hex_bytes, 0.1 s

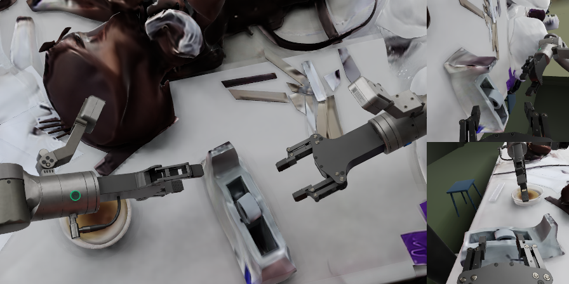R 117 747 236, -89 20 -41, -37 20 91, 47. L -42 752 238, 87 43 25, 43 -90 3, 68. Camera 883, 0 93 37, 100 0 0

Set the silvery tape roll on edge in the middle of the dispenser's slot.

8A07EB7FE80080080058380080080080080080011B
